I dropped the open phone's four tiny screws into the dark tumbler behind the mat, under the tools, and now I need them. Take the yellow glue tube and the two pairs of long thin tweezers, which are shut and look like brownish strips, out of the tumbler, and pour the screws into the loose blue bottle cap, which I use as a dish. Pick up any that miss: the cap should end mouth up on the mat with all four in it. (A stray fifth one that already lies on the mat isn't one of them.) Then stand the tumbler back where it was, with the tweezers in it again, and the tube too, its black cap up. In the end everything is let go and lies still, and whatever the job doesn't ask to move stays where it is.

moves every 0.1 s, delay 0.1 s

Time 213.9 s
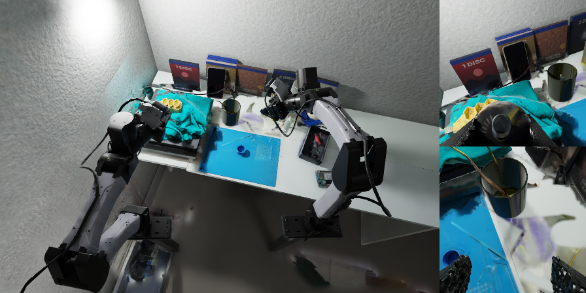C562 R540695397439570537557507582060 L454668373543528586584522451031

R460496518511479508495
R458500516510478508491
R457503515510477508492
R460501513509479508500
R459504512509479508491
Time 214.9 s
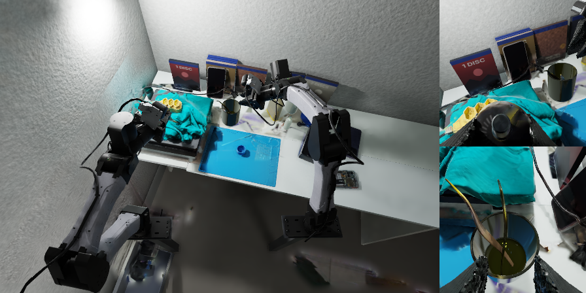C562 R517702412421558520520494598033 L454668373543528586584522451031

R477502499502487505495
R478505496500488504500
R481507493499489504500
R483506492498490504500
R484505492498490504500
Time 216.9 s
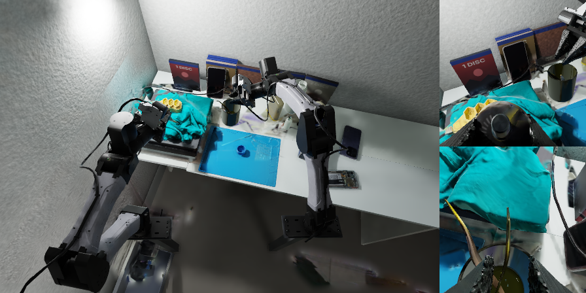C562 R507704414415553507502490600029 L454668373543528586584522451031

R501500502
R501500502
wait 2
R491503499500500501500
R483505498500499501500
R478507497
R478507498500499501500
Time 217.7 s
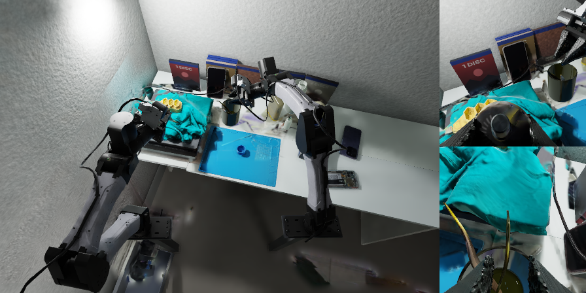C562 R505705414415552506501491600029 L454668373543528586584522451031

R482505501
R486504505
R489503507502502501500
R489502507502502501500
R488502506503502501500
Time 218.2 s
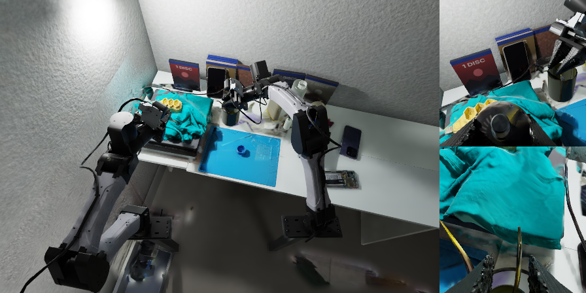C562 R499709412415552503499493600029 L454668373543528586584522451031

R488501506503502501500
R488501506503502501500
R491503506
R494503506
R497501506502502499500
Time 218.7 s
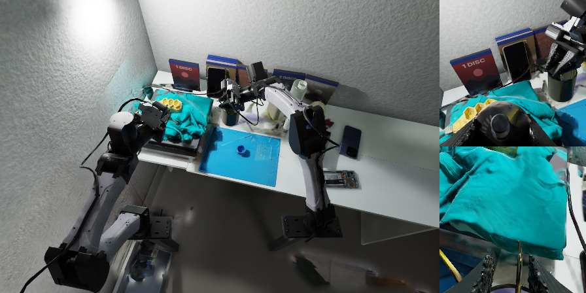C562 R496710412414551503499492600029 L454668373543528586584522451031

R497500506502502499500
R497500506502502499500
R498501505
R498501504
R498500503
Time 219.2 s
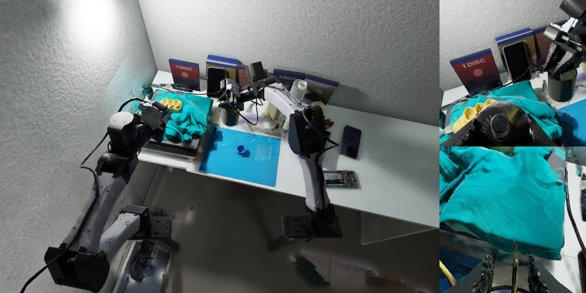C562 R496710413414551504500491600029 L454668373543528586584522451031

R499499503
R499498502
R500499501
R500499501
hold
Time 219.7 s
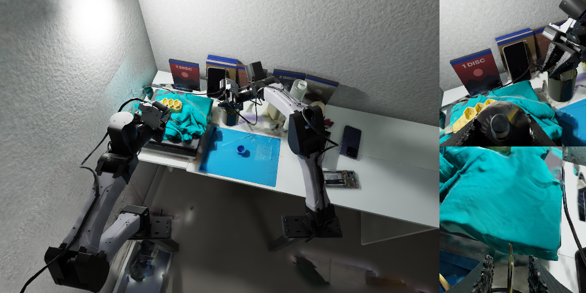C562 R495710414415552505501490600029 L454668373543528586584522451031

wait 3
R501500499500500500495
R500500499500500500495
R500500499500500500494
R500500499500500500494
R500500499500500500494
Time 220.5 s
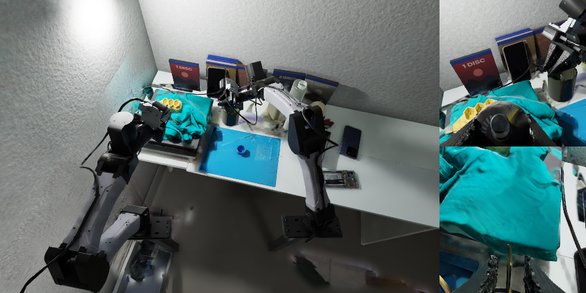C562 R495709414414552506501490600021 L454668373543528586584522451031

R501500499500500500494
R501501499500500500494
R501501499500500500494
R501501499500500500495
R501501499499500500495
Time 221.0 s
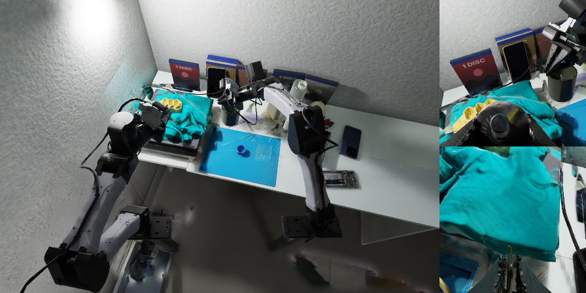C562 R495709414414551506501489599008 L454668373543528586584522451031

R501501499499500500495
R501501499499500500495
hold
hold
hold
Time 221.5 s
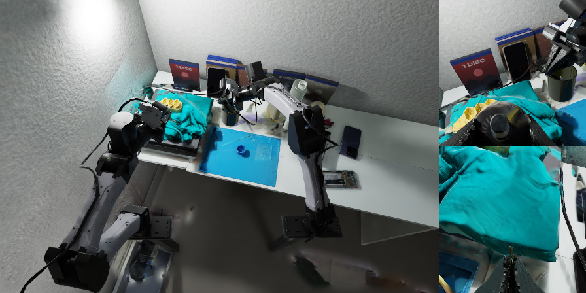C562 R495709414414551506501490599005 L454668373543528586584522451031

R498487497501500501507
R496473496503500503500
R492453494505500505500
R489434492508500506500
R486413490512499508500
R488421493512499508500
R489413494513500509500
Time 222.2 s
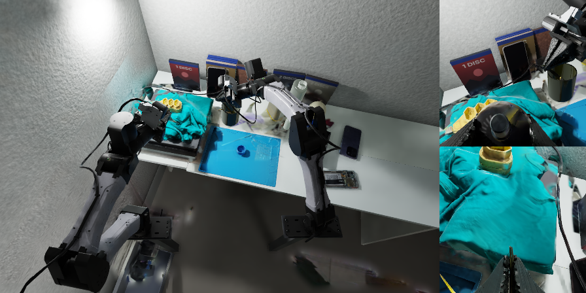C562 R493700413413549507501487599005 L454668373543528586584522451031

R494421486510501504500
R496424479509501499500
R504445467506502490500
R512467460503502483500
R514483468501502485500
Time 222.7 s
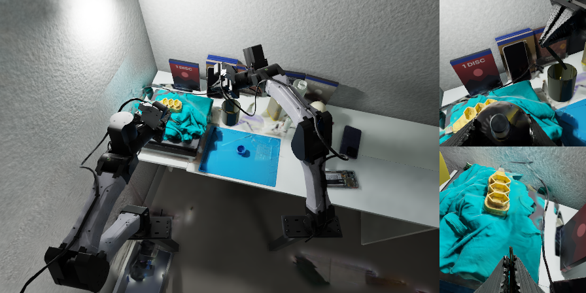C562 R490682408413549511501480598005 L454668373543528586584522451031

R518500470500503483500
R520511470499504480500
R519510472499503482500
R517509470500502482500
R518511470501502483500
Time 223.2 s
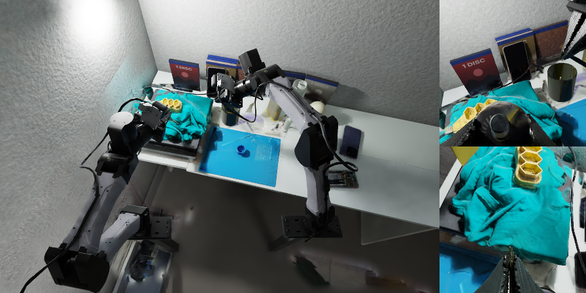C562 R493687397426567509500486599005 L454668373543528586584522451031

R519514471501502483500
R518516471501502483500
R517517474502502483500
R518520473501502483500
R515509481502502487500
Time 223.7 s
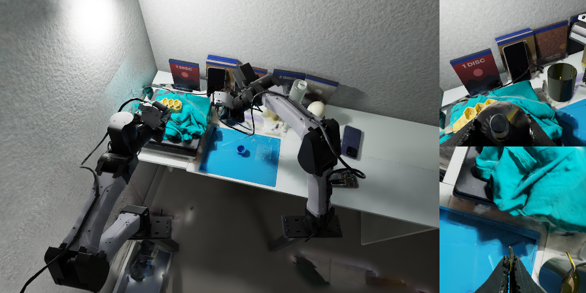C562 R498699385442582506499492600005 L454668373543528586584522451031

R515509482502503487500
R515511482502504487500
R516518477500504484500
R515521476500504483500
R515522477501504482500
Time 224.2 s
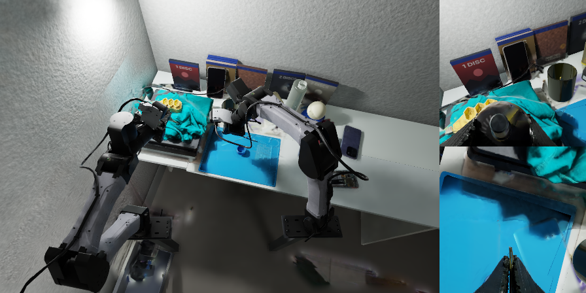C562 R502712375460592502499497600005 L454668373543528586584522451031

R516522479501504482500
R516522480501504482500
R516524481501504482500
R516526482500504482500
R514527486500504484500
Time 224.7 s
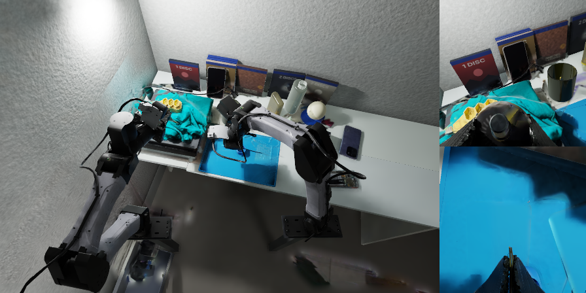C562 R505723366478597501501499600005 L454668373543528586584522451031

R512527491500504487500
R512527494499503489500
R510523497500502491500
R506517499501502493500
R504513500502501495500
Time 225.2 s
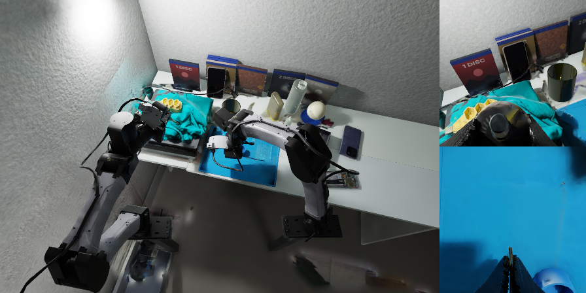C562 R508732362490599499504501600005 L454668373543528586584522451031

R503512501502501496500
R503513501501500496500
R503513502501500496500
R503514502501500496500
R504512501501500496500
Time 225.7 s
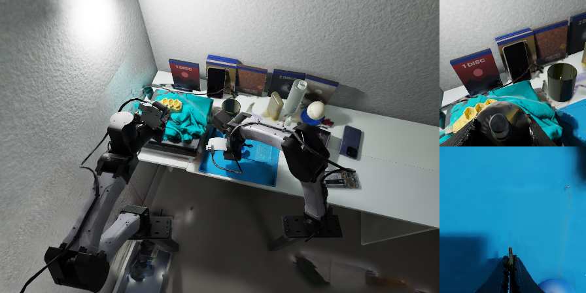C562 R507736362490600500504501600005 L454668373543528586584522451031

R504509501501500497500
R504506501501500497500
R504504501501500497500
R503503501501500497500
R504503500501500496500
